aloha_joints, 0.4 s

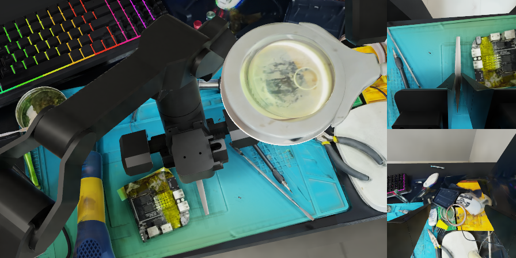R joints -1 68 65 -37 1 1, 351 -318 247, 75 -3 -66, -4 -100 0, 86. L joints -47 138 118 -77 18 133, 261 -47 32, -30 -12 -95, -3 99 -11, 7. Camera -50 25 792, 44 -9 -89, -20 -98 1
[-0.821, 2.415, 2.068, -1.350, 0.308, 2.328, 0.08, -0.013, 1.186, 1.127, -0.653, 0.015, 0.013, 1.00]

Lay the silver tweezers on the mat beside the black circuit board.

[-0.823, 2.440, 2.069, -1.333, 0.305, 2.353, 0.04, -0.013, 1.186, 1.127, -0.653, 0.015, 0.013, 1.00]
